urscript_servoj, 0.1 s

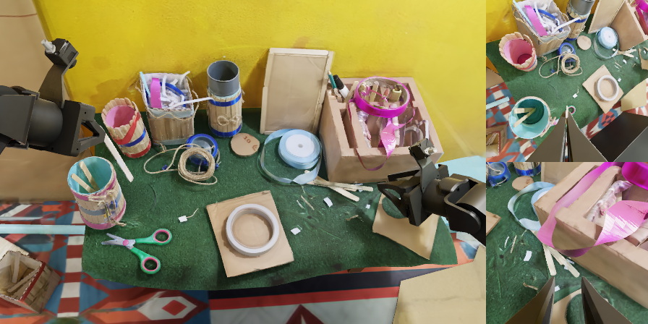R joints -30 41 38 -80 -48 14 35, 537 -251 79, 64 43 -63, 55 -83 0, 28. L joints 62 -47 -58 83 88 2 -65, 556 237 240, 36 -49 -80, -46 -84 31, 0. Camera 184 93 738, 53 -10 -84, -10 -99 6
servoj([-0.5249, 0.7224, 0.6563, -1.3877, -0.8452, 0.2503, 0.6109]) # right
rq_move(184) # right
servoj([1.0907, -0.8289, -1.0102, 1.4400, 1.5336, 0.0426, -1.1263]) # left
rq_move(254) # left

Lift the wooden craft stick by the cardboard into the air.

servoj([-0.5478, 0.7086, 0.6702, -1.3143, -0.8405, 0.2819, 0.5983]) # right
servoj([1.1029, -0.8597, -1.0064, 1.4655, 1.4797, 0.0580, -1.1264]) # left
rq_move(255) # left
